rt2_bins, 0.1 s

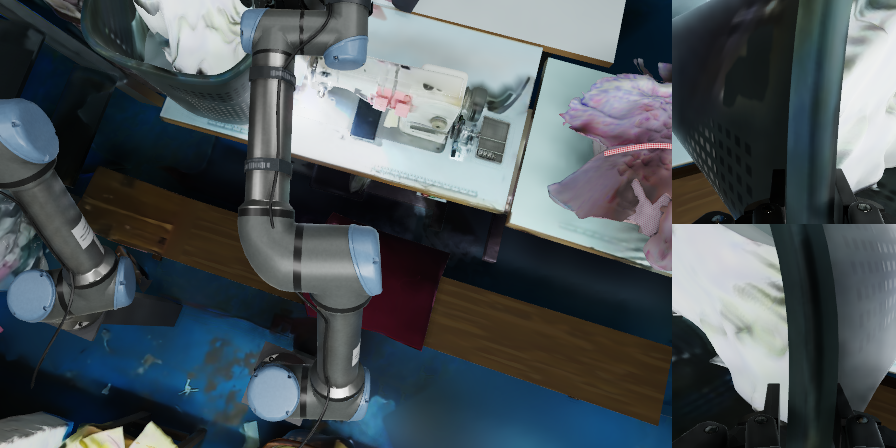R 725 -3 1141, -7 64 -76, 8 -76 -65, 27. L 694 379 1132, 6 -64 -76, 7 -76 65, 25. Camera 170 -370 2155, 19 7 -98, 36 -93 0

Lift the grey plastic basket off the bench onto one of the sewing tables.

0 128 128 127 128 128 128 236 128 128 128 128 128 128 236
